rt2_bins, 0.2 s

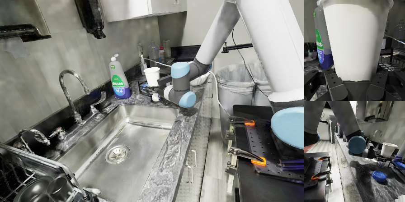R 621 -222 91, 82 -57 -1, -57 -82 0, 57. Camera 275 530 421, 39 -80 -46, -92 -36 -15

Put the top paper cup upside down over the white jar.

0 128 128 128 128 128 128 84
